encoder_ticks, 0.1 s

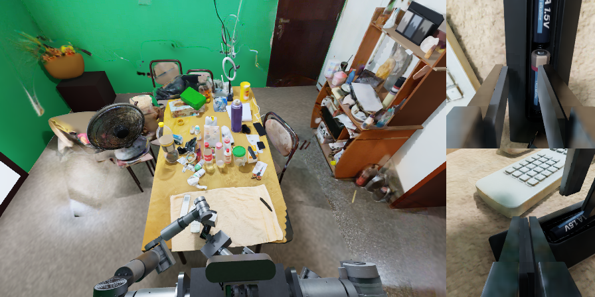R joints 109 -98 -144 -87 -9 42 22, 360 149 34, 68 60 -42, 66 -75 0, 0. L joints -118 -95 149 -99 -24 117 -46, 416 143 38, 0 0 -100, -38 -93 0, 16. Camera -63 36 1266, 66 -2 -75, -5 -100 -2
3287,932,414,1059,1941,2526,2295,0,705,967,3743,917,1777,3376,1527,16

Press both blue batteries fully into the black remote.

3287,932,414,1059,1941,2526,2295,0,714,963,3737,911,1788,3385,1533,16
